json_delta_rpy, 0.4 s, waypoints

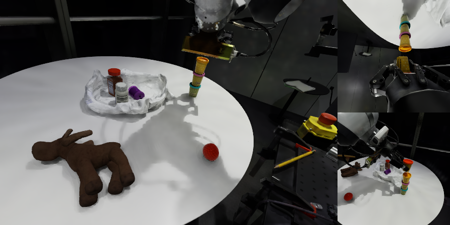R 548 -139 226, 25 -78 -57, 95 31 -1, 43. Camera 287 464 351, 45 -69 -57, -78 -61 13

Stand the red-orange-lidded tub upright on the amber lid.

{"arm": {"position": {"x": 19.4, "y": -7.6, "z": -19.6}, "rotation": {"roll": -4.5, "pitch": -2.1, "yaw": 0.3}, "grip": 0.03}}
